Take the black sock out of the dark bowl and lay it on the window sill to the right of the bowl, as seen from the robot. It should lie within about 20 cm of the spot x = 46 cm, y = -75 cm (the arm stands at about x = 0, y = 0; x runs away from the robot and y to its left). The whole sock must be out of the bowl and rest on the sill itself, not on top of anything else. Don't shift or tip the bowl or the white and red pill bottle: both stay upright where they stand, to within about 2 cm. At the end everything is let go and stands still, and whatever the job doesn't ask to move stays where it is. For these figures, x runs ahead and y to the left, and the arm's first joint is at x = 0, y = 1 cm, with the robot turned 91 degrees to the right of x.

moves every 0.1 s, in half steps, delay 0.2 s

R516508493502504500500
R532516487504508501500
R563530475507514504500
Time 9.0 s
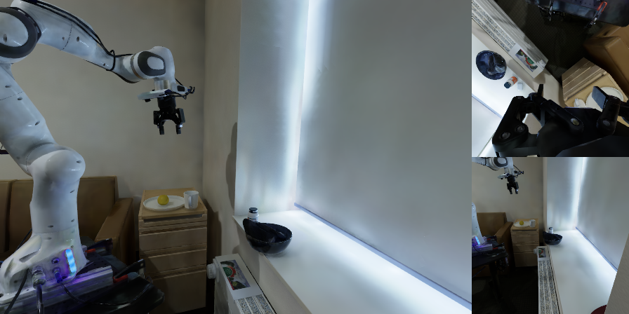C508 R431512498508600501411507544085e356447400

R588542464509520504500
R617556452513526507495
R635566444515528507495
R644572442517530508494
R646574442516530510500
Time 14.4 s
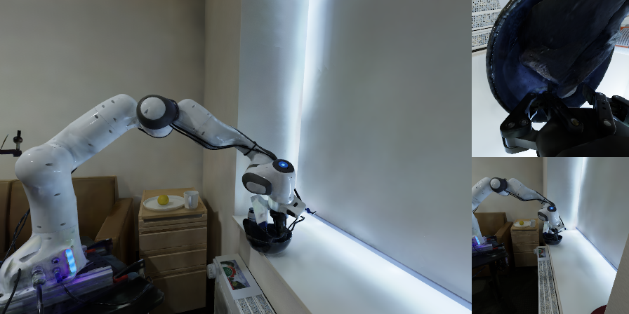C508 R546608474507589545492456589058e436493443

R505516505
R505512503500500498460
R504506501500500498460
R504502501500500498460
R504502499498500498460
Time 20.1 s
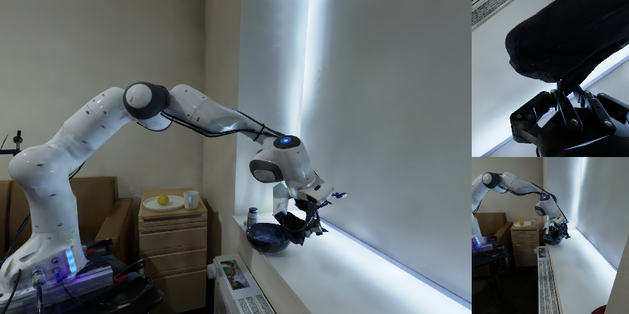C508 R573583431544585530518459589024e437487431

R595532380496542472490
R591554387498540473490
R587572394497538475490
R577588413499526479490
R568594427497516485490
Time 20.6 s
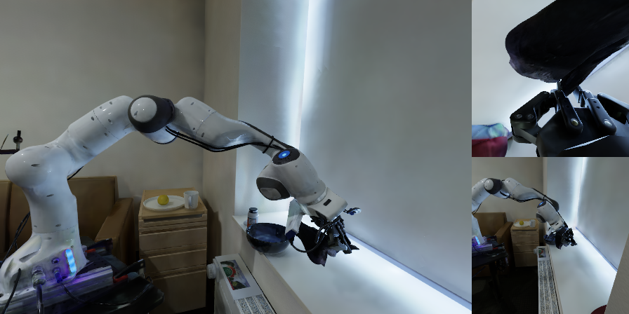C508 R586587408561578515534457584024e442498426

R557590447499508487490
R548580461500504490490
R540566476500504490490
R534554485500502492490
R526538494498502491490
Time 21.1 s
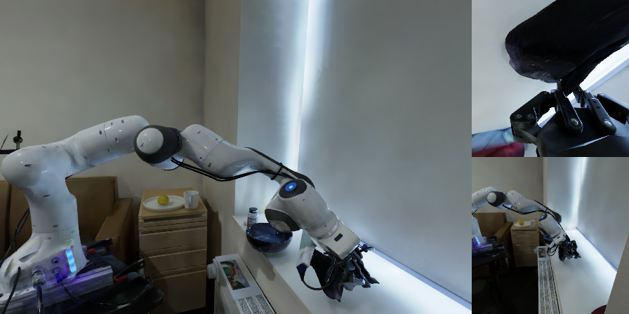C508 R593603396565576510539456581024e448517420

R521526497497500493490
R517514498497500493490
R513506497497500493490
R511504496
R509504496
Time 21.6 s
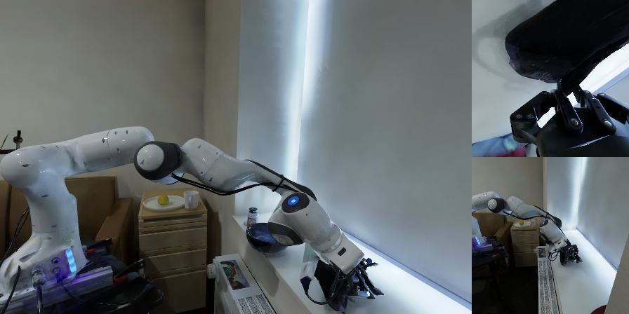C508 R596609395566574510539455581024e448527417

R507504495
R505506495
R503506497
hold
hold
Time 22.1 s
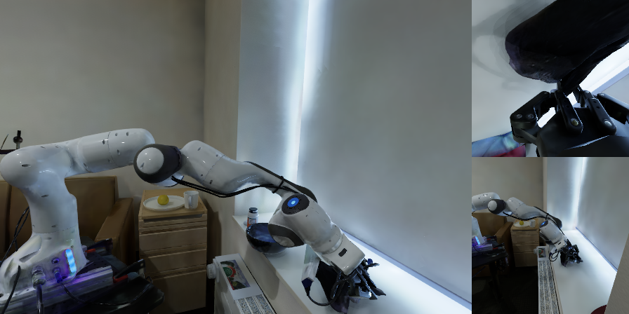C508 R597609395567573509538455581024e448529417

hold
hold
R500498500500500500535
R498498502500500502535
R498500502500500502535
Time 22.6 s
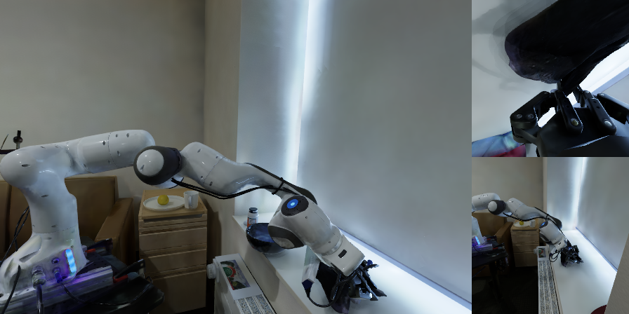C508 R597610394568573509538455581024e448530417

R498500502500500502526
R498500502500500502517
R498500502500500502509
hold
hold
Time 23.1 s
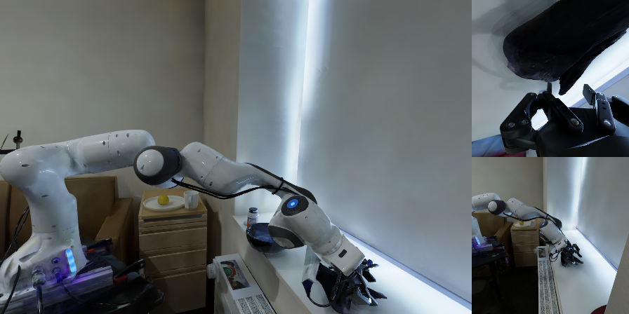C508 R597609394568573509538455581058e448530417

hold
hold
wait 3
R491488496
R484474488
R475444482
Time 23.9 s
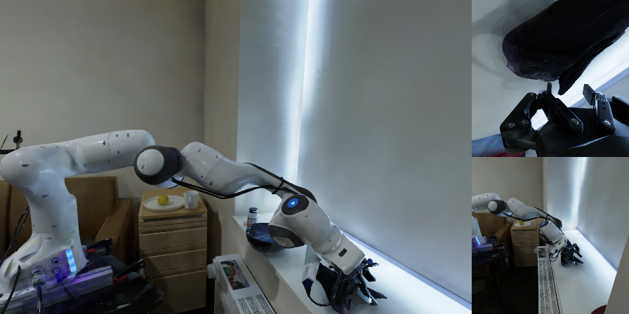C508 R597609395568573508538456581058e448529417

R466416478
R466396486
R466388496
R469400510
R472418514502494502500
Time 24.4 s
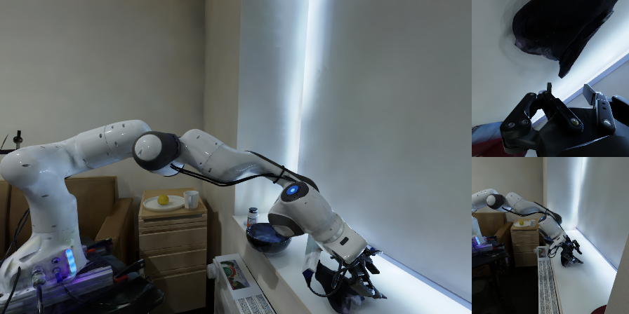C508 R596598389568573507539456581058e448519417

R473452510500494502500
R476480507499494504500
R481500504497496503500
R485506503
R489504504498496502500
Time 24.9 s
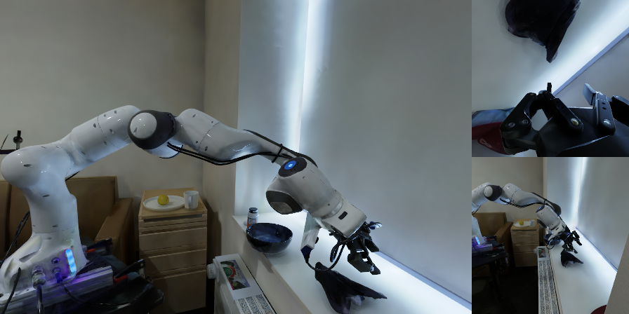C508 R594585390568572508539454580058e446506419

R491500504
R493496503
R495494503
R497494503
R499496504
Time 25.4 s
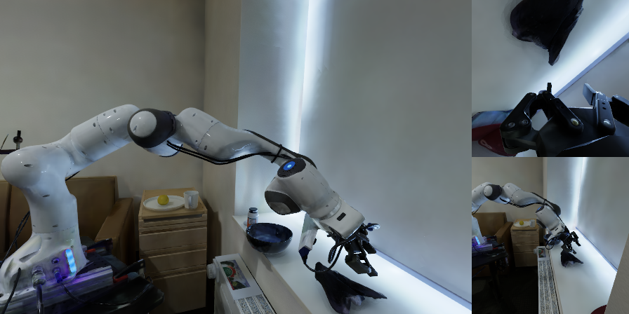C508 R593586391567573508539455581058e445505419

hold
hold
hold
hold
R503500497
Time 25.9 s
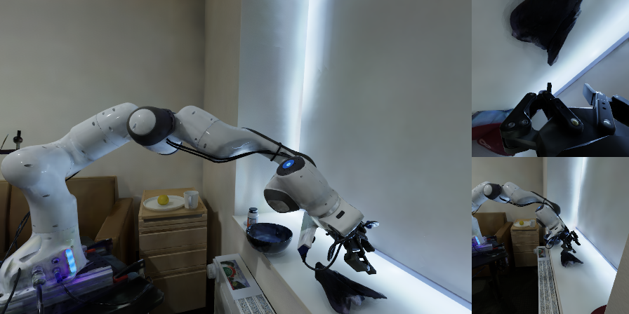C508 R592585391567573509538455581058e445504419

R503500497
R503500497
R503500497
R503500497
R503500497
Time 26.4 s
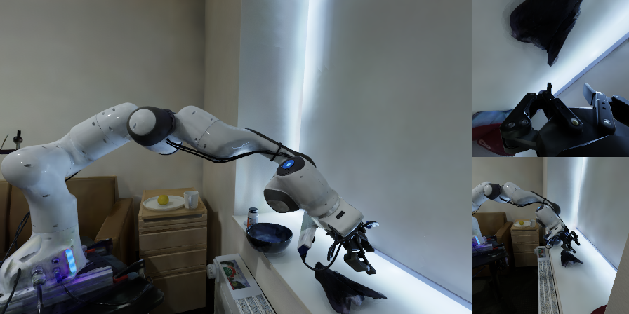C508 R592585391567573509538455581058e445504419

R503500497
hold
hold
hold
hold
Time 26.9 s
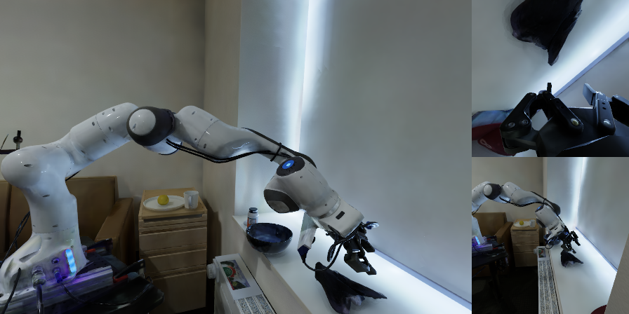C508 R592585391567573509538455581058e445504419

hold
hold
hold
hold
hold
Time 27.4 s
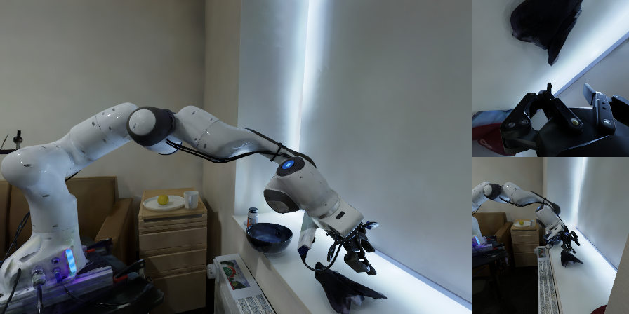C508 R592585391567573509538455581058e445504419

done
